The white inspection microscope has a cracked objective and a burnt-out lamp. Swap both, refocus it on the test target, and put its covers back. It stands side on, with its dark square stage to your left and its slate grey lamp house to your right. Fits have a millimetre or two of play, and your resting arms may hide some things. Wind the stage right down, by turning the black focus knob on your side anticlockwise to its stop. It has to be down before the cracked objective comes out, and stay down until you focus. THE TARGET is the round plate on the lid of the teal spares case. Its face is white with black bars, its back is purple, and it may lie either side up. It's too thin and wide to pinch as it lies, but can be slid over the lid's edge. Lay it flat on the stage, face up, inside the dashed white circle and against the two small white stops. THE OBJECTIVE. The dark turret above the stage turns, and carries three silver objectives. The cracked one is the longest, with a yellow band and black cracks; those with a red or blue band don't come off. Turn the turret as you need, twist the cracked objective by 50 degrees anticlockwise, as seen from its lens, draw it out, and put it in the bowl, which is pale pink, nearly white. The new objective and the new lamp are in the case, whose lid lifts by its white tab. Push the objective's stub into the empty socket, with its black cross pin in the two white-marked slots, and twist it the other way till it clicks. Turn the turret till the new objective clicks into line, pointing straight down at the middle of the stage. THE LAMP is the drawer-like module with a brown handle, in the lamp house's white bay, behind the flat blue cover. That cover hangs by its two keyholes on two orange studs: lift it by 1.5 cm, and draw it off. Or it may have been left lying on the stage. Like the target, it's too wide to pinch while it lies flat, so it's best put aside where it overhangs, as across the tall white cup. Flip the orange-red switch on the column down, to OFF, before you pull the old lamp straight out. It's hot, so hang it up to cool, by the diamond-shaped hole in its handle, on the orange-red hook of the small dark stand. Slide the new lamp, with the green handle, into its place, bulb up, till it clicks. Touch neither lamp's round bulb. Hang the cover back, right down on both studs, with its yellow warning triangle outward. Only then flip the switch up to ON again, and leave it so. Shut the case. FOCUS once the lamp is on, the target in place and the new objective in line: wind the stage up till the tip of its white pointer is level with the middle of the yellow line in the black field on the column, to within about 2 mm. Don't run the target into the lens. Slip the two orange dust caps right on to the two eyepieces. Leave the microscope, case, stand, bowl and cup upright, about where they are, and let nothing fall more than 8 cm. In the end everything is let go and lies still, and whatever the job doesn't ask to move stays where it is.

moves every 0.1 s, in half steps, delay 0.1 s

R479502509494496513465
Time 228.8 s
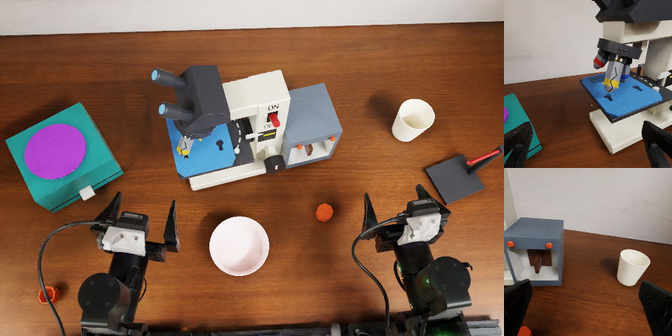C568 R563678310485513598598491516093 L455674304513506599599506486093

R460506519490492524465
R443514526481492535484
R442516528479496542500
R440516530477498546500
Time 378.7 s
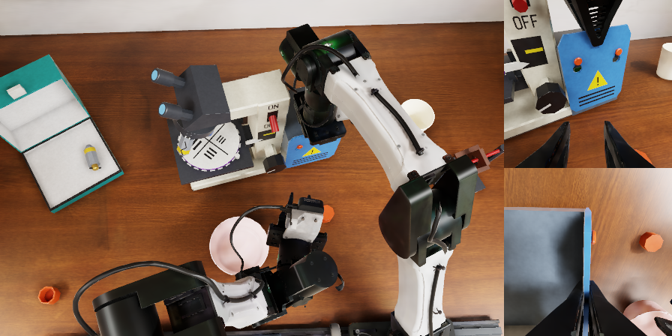C568 R532686340508600501527499404004 L524692311514523596599503485030

R500506500
R500506500
R500506500
R500506500
R502506500
R500506500
R500506500
R500506500
R500506500
R500506500
R500506500500500502540 L500500500500500500516
R500506500500500502540 L500500500500500500516
R504506489496500499538 L500500500500500500508
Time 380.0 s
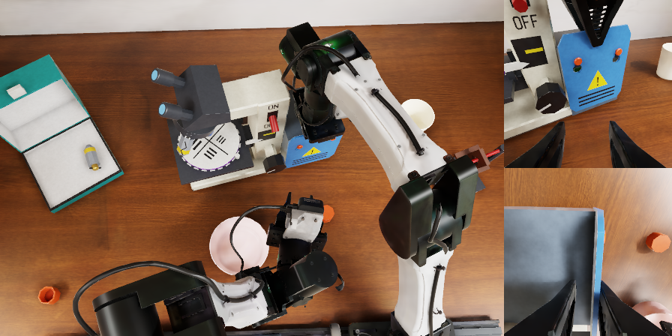C568 R531686342506600506528504404031 L524692311514523596599503485042

R514508471487500496516
R510506476489502498507
R507502483493502497500
R504498487
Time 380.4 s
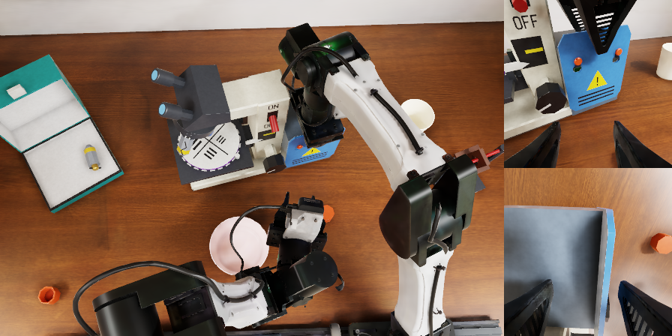C568 R531687342506600505528503404057 L524692311514523596599503485046

R504498489
R503478491502502502500 L486488516496506499500
R501458496507500503500 L471478531491514497500
R502448502517500507500 L454466538489522494500
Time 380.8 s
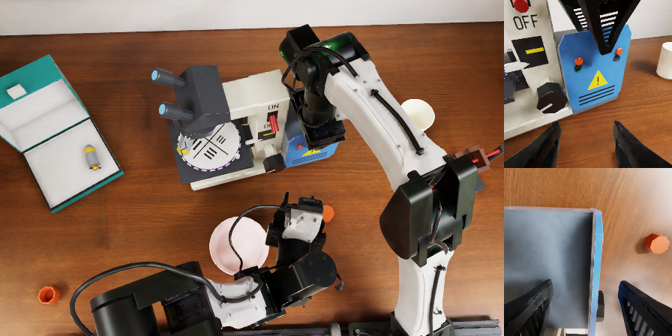C568 R532686340508600503528500404057 L523691312515524596599502484046

R498440512533500513500 L448464539489528492500
R500436514537500516500 L455470532489534494500
R504446513537500514500 L457474521493536495500
R508460513536500512500 L455478511495538495500
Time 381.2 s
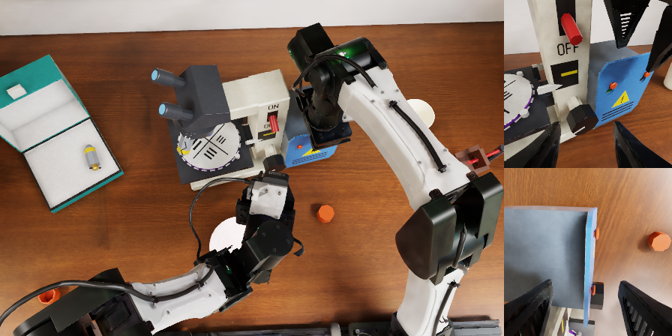C568 R532680340502599515528513405057 L510683319521526594598495479046

R510470511534500511500 L452480504495538495500
R509472505536498508500 L450482494497540494500
R507470505538498508500 L451482486501540494500
R506470501538498508500 L452484479503542493500
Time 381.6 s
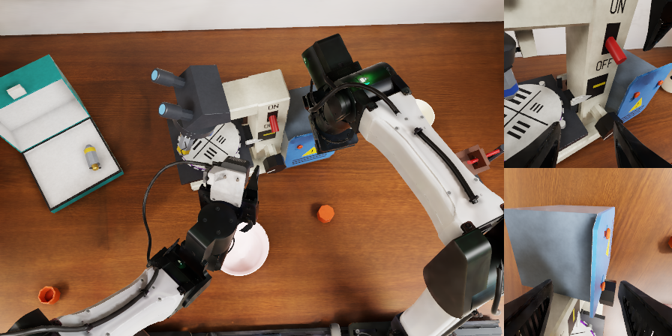C568 R533678340494595532525532409057 L496678321532526591595489470046

R502470498537496506500 L454490469506544497500
R497474494537496504500 L457492460506546499500
R495474495537496504500 L460496454509548503500
R486478490539496506500 L460494454507554505500
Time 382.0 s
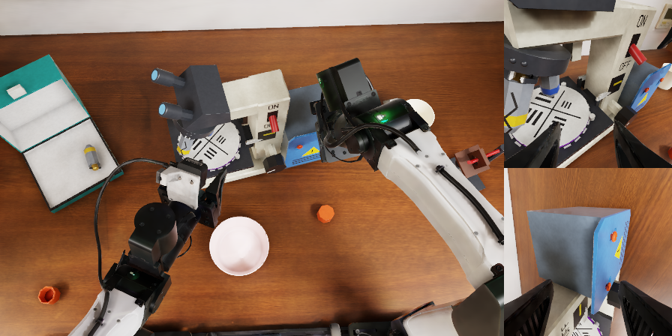C568 R534676339489587549523550417057 L481676319541523588591487461046

R482478489541496505500 L462496452508560509500
R484480488535496504500 L482494454507558507500
R480482487537498504500 L491476479507564505500
R474482488544498507500 L483462507507568503500
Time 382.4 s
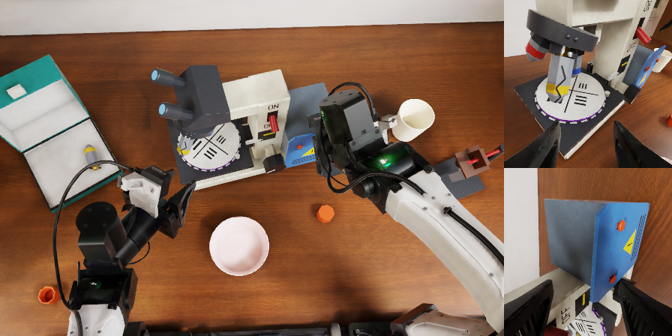C568 R531675337483574565522567429057 L469678314554527580584487448046

R478484489533498505500 L489450518514556502500
R482486491529500503500 L495458533520552501500
R477482496534502507500 L495474545516546499500
R472484490536500508500 L481482568510540498500
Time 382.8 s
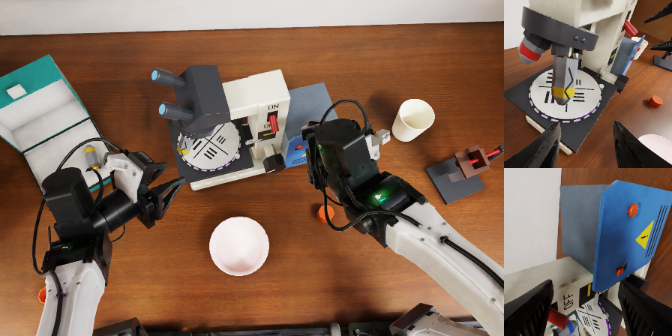C568 R527675335478561576520579443057 L465678319570532564571482432046

R467486487538500512500 L487482547514530500500
R463484486543502513500 L494474527522522500500
R461488482545502515500 L499472508520514499500
R463492482545504513500 L499476506513510496500
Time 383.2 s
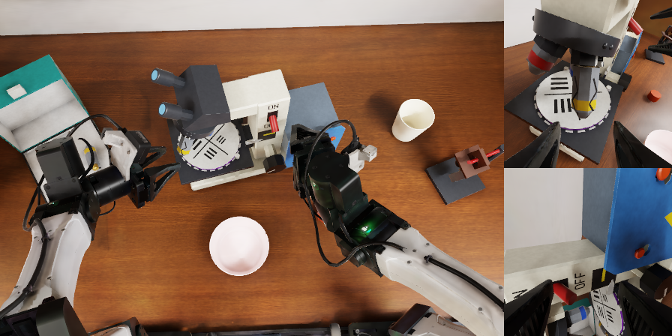C568 R520674333471538588512592464057 L464678325576532556563482424046

R469504485542508511500 L497480507512508496500
R473516486540512508500 L497480509509508494500
R489518492522510498500 L499484506507506495500
R499520496507510491500 L500490502504504497500
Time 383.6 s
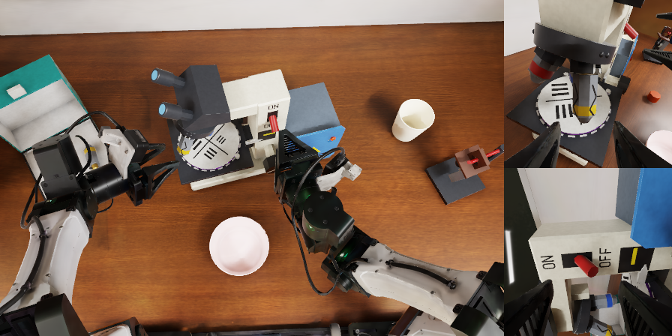C568 R513672330469510594499599489057 L463677326578530555561485422046

R502500502505506495500 L500496500
R496494501506504497500
R492498511
R485498523
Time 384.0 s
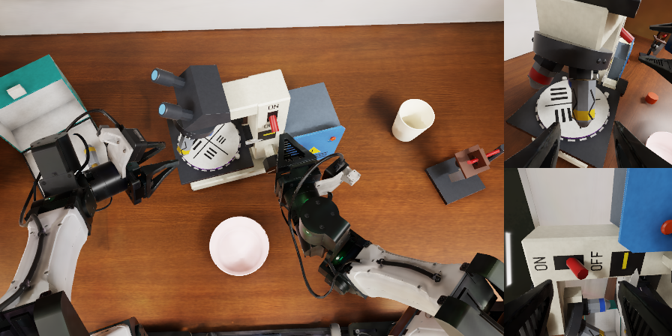C568 R514674330472509596501600490057 L463676326579528554559486421046

R483494533
R479480542505498503500
R478470548507498507500
R473470547507496507500
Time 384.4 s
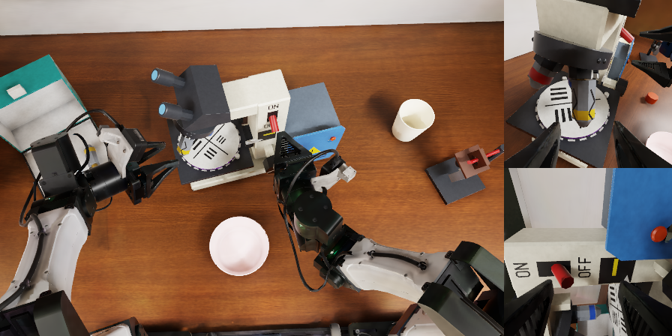C568 R514677333474512596504599489057 L463676326579528554559486421046

R475474532507496505500
R477474522507496505500
R482474515507496505500
R482472515507496505500
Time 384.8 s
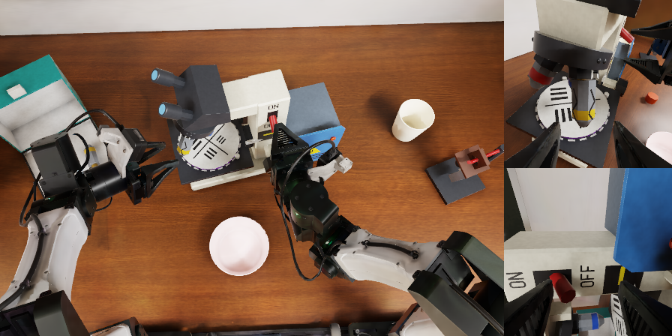C568 R513677337474512596504599489057 L463676326579528554559486421046

R484460513507496505500
R484446515507496505500
R489442510505496505500
R493430507507498507500
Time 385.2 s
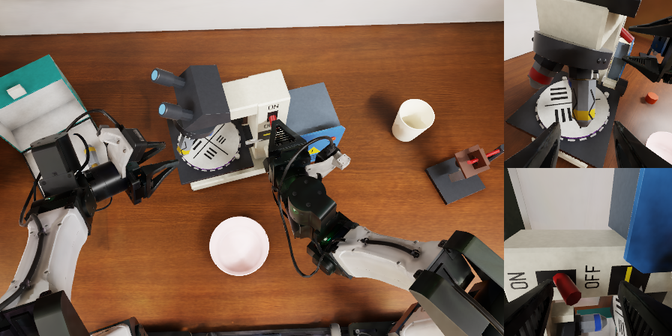C568 R512676338473513595505599488057 L463676326579528554559486421046

R493422505510498509500
R493428505510498509500
R495436505507498507500
R495448505507498507500
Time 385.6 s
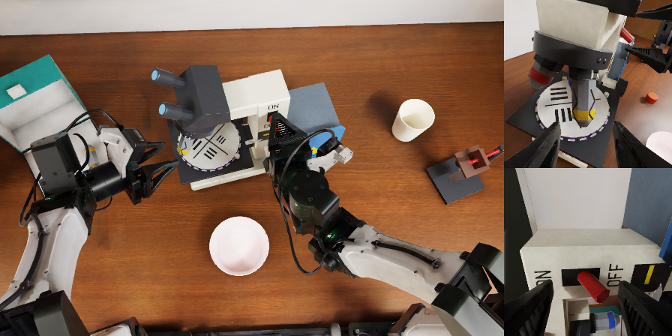C568 R511670338473513595505599488057 L463676326579528554559486421046

R495448505507498507500
R495450505507498507500
R495444505507498507500
R495442505508498509500
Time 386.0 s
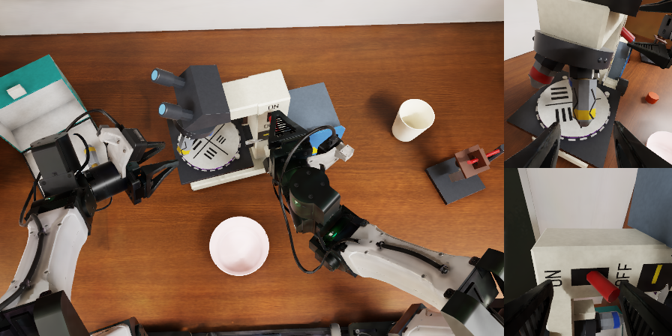C568 R511668338473513595506599488057 L463676326579528554560486421046

R495440505510498509500
R497440505510498511500
R497442505510500511500
R495442505512500512500
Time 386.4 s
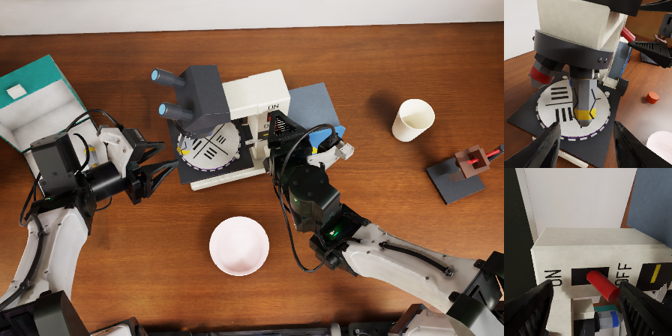C568 R511668338472515595507599486057 L463676326579528554560486421046

R495442505512500512500
R497442505512500512500
R497444505512500512500
R497446505512500510500
R495448505510500511500
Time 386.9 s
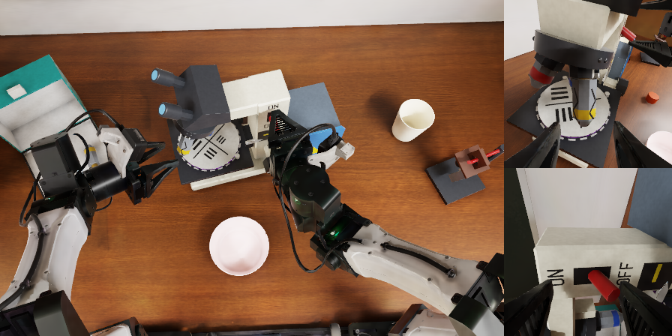C568 R511666338472514595506599487058 L463676326579528554560486421046

R496466503507500507500
R500494500
R500494502
R500494500
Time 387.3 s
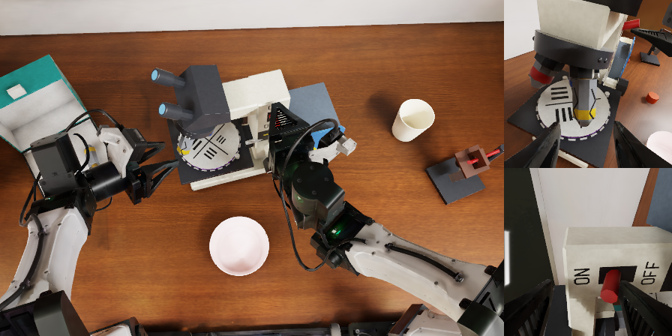C568 R510662338472510595503599490058 L463676326579528554560486421046

R500494500
R500494500
R500494502
R500494502
R500494500
R500494500
R500494502
R500494500 L510502509
R500494500 L521506517500502500500
R500494502 L528510520
R500494500 L531514515496502501500
R500494500 L526512512
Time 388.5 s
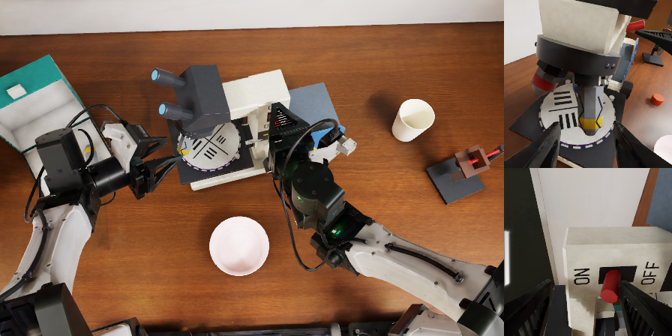C568 R510662338472510595503599490058 L465676329579528555560488421046

R500494500 L519510505
R500494502 L517512505
R500494500 L517512505498502500500
R500494502 L521514507
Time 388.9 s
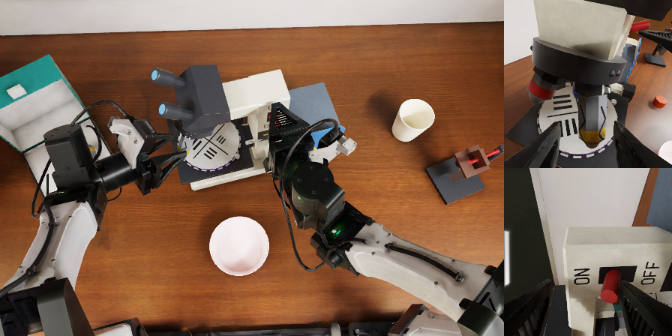C568 R510662338472510595503599490058 L467677331579528555560488421046

R500494500 L521512507
R500494500 L521508505
R500494502 L514508502
R500494500 L512506498
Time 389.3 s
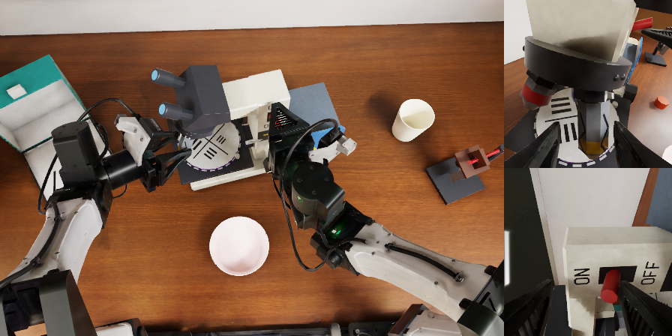C568 R510662338472510595503599490058 L469678332579529554559488420046

R500494500 L510506498
R500494500 L510504498
R500494500 L510504498
R500494502 L508506497
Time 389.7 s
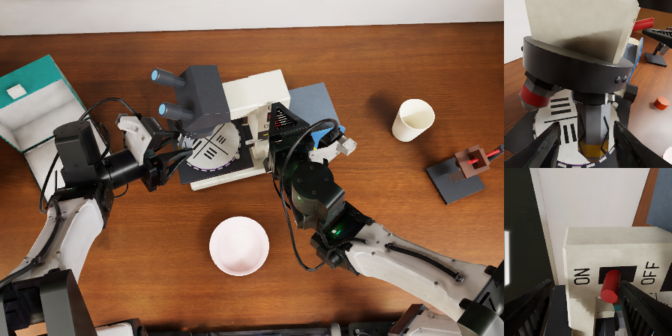C568 R510662338472510595503599490058 L469678332579529554559488420046

R500496500 L506506497
R500496500 L503506495
R500496500 L501506496
R500496502 L501506496
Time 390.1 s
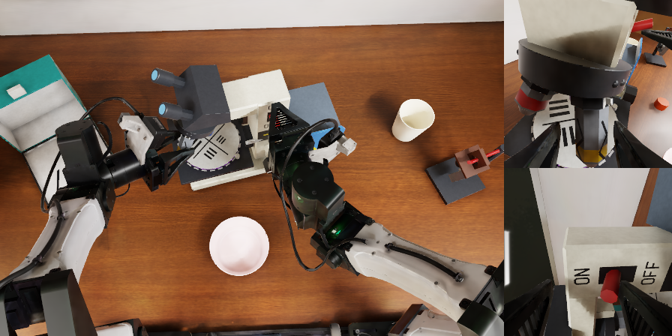C568 R510662338472510595503599490058 L470678332579529554559488420046

R500496500 L501506496
R500496500 L501506496
L501506496
L500504498
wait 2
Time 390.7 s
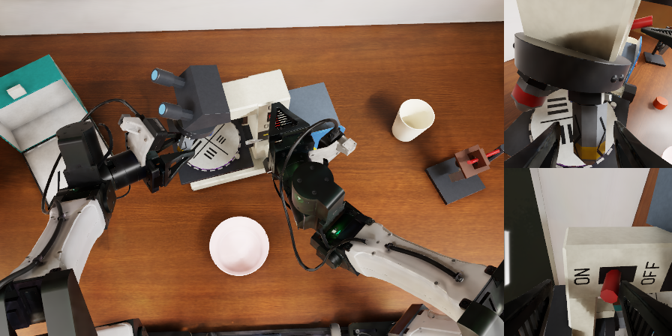C568 R510662338472510595503599490058 L470678332579529554559487420046

hold
R500498500500500500486 L500500500500500502468
R500498500500500500486 L500500500500500502468
R500492500502500502491 L500500500500500502485
R500486502 L498500502500500502491
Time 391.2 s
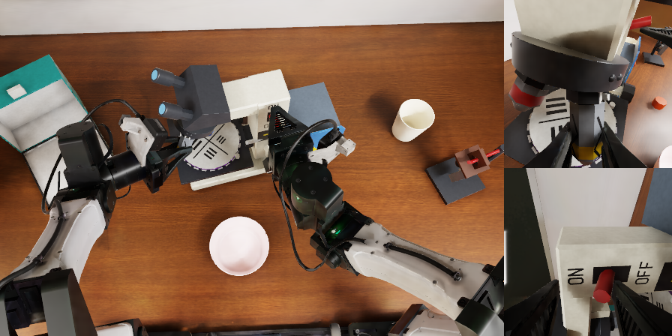C568 R510663338472512595504599489046 L470678332579529553559487420024

R500486502 L498498502500500502491
R500486500 L498498502502500502491
R507488481
R514488459502502502500
R519490442505500493500 L502500502507486503490
R525496433508498485500 L505502503511472504490
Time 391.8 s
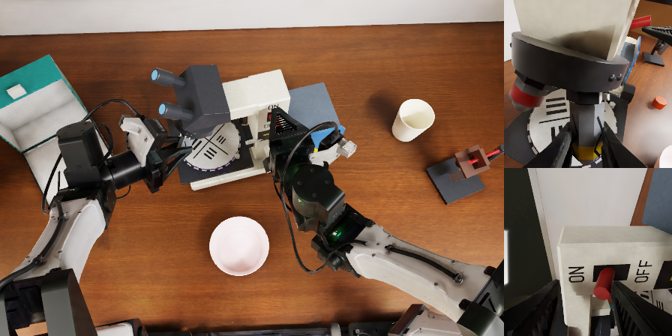C568 R511662336471510595504599490045 L470678332579528554559487420024

R521508444512494472500 L508502501511460504490
R514592459499492441500 L509504503509454505490
R497662482480494430500 L505504503505466503490
R490662489474494439500 L501502504500480500490
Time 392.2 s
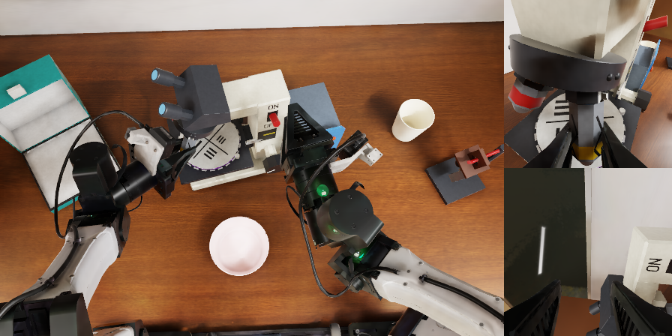C568 R515643329471488595499599512044 L472679332568526569572495431024

R489644492472494454500 L498502502500490498490
R489644492471494460500 L500500502500492498490
R489644492470494462500 L500500502498494498490
R487644492468494463500 L500500502498494498490
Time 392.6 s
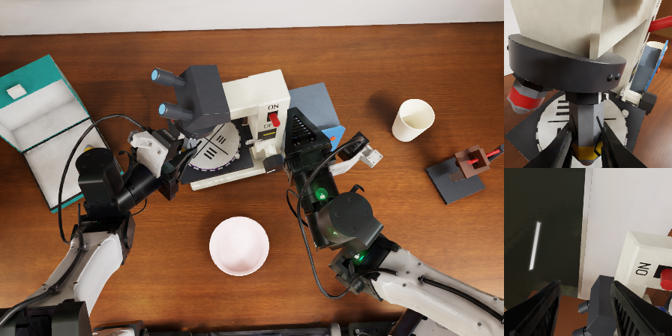C568 R516645329470489595507599513044 L472679332565526572575497434024

R488630488478490453500 L503500504504480499490
R493596485494486450500 L507502503508466501490
R497562484508482448500 L507504505510456500490
R497546484514480447500 L505504507511454502490
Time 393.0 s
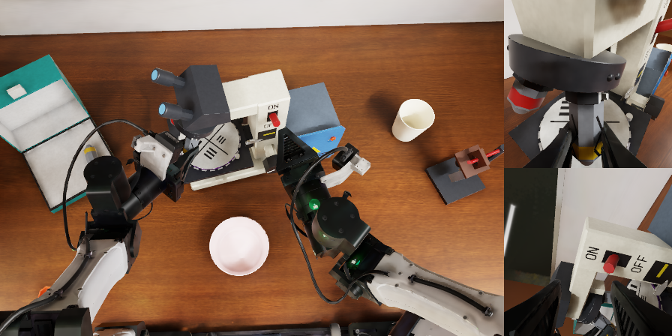C568 R514659327465501594525597508044 L473679332557523579581500441024

R500548486515480445500 L506506509512452502490
R502544486515480445500 L504506510512452502490
R502542486517480444500 L504506510512452502490
R501538484518480446500 L502506510512454502490
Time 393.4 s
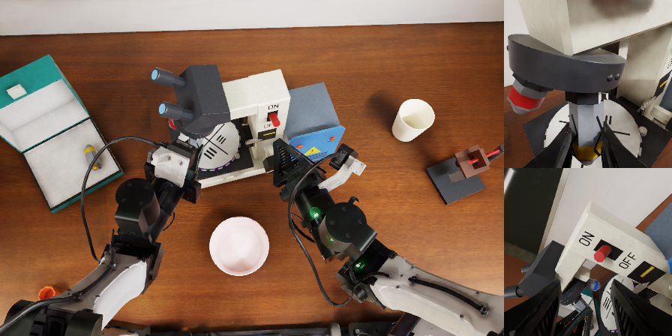C568 R513663325456502590546587521044 L474680333536517592593506463024

R501532482520480448500 L502504510512454502490
R501530482520480448500 L502504510512454502490
R503530483520480448500 L500504510512454502490
R503532483520480448500 L500504512512454502490
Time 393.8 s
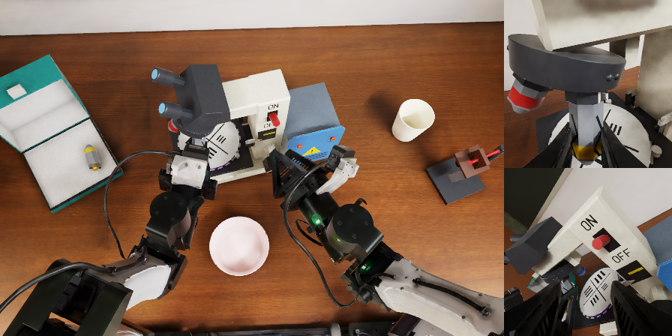C568 R513666322447504585562570535044 L476680334512510599599510487024

R503538481520480448500 L497502509509468503490
R503540481518480448500 L493500505505480503490
R504536485512486460500 L492500503500490502490
R506532485510486464500 L496500503
